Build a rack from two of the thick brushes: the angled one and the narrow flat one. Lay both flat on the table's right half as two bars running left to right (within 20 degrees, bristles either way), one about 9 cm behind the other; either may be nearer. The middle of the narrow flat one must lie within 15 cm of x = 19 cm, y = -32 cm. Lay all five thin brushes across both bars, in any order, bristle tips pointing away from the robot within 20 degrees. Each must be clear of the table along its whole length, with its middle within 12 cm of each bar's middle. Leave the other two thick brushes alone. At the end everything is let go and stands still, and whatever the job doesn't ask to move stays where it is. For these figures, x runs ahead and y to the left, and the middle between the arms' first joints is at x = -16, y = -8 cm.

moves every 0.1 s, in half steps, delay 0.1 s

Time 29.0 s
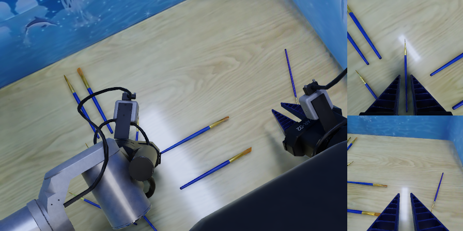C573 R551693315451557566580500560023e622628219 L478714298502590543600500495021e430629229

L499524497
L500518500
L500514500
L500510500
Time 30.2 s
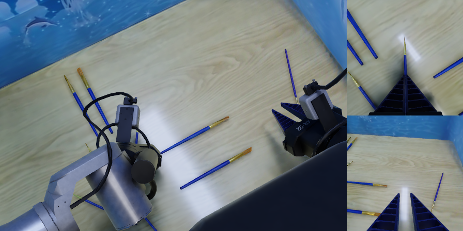C573 R551693315451557566580500560023e622628219 L478718297502591542600500495003e431631229

L501446503
L503464504
L501486503
hold
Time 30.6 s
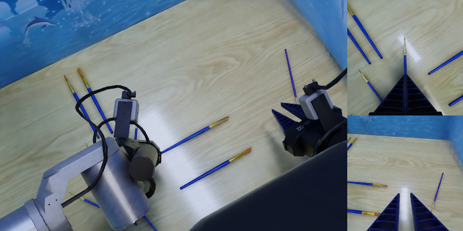C573 R551693315451557566580500560023e622628219 L478711298502590543600500495003e429628230

hold
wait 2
L521498502499492493498
L541496503499484484498
L561496504500480478498
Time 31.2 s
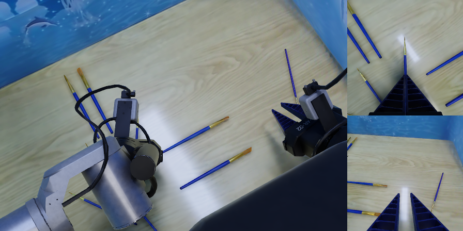C573 R551693315451557566580500560023e622628219 L481710298503590543600497499003e430629230

L563496503501476476498
L567496505503476477498
L565496504503476477498
L568494503504476475498
